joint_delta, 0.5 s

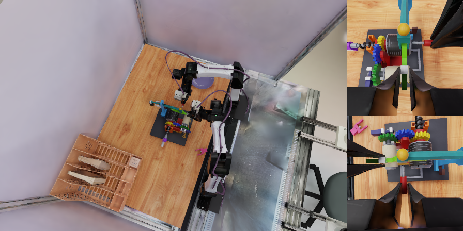R joints 11 100 92 -75 -48 -75, 309 -143 184, -7 73 -68, 100 0 -9, 11. L joints -74 114 92 -37 -63 -55, 256 -90 161, 92 3 -39, 2 -100 -2, 13. Camera 214 303 1349, 10 -28 -95, -94 -34 0

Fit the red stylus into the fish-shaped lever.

R499496489514490493489 L500499503497500501487
